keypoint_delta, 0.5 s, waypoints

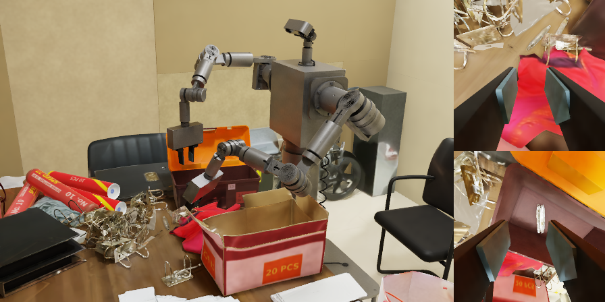R -171 730 1896, 0 100 -1, 77 0 64, 41. L -130 797 1609, -42 87 27, 52 -1 85, 31. Camera 934, 0 34 94, 100 0 0

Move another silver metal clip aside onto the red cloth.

R500500500503500503496500497 L486556557479476520477475533
